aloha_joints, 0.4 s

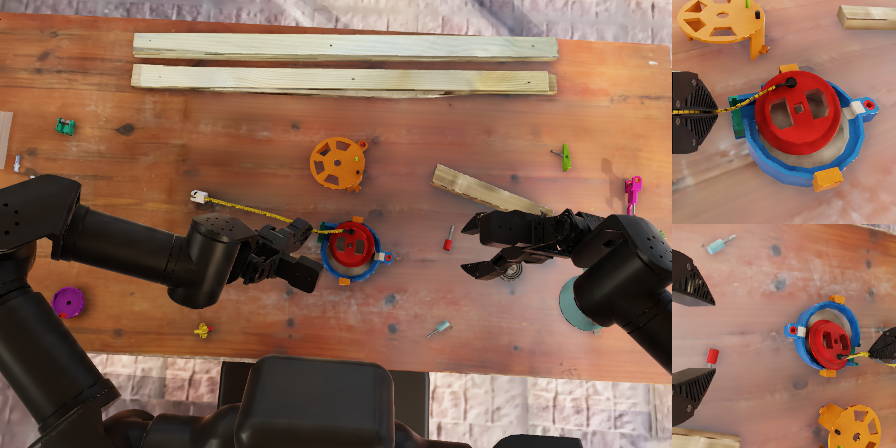R joints -70 -92 77 -133 -34 34 61, 340 -253 125, 0 42 -91, 100 0 0, 59. L joints -104 44 -126 -140 43 56 8, 375 58 38, 48 -33 -81, -77 28 -57, 3. Camera 141 -22 1122, 22 2 -97, 7 -100 0
[-1.822, 0.760, -2.202, -2.450, 0.755, 0.972, 0.138, 0.02, -1.230, -1.598, 1.340, -2.315, -0.589, 0.585, 1.063, 0.55]

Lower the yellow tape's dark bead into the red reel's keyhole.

[-1.805, 0.761, -2.207, -2.460, 0.757, 0.985, 0.161, 0.00, -1.230, -1.598, 1.340, -2.315, -0.589, 0.585, 1.063, 0.56]
